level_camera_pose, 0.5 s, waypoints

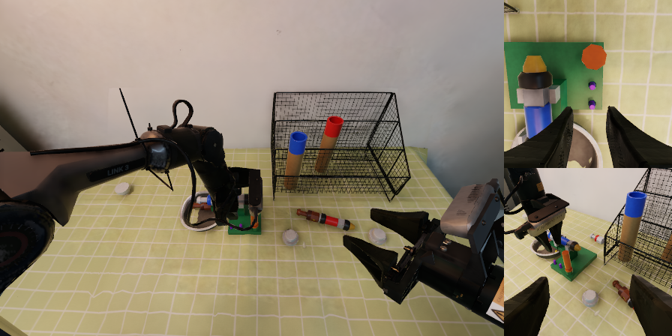R 171 310 159, -58 37 72, 78 3 62, 69. L -56 448 285, 17 99 3, -1 3 -100, 27. Camera 548, -2 73 69, 100 2 0
R543578290442537572578503562069 L486612321517599503499503400027

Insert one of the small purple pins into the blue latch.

L486616321517598501498501400025
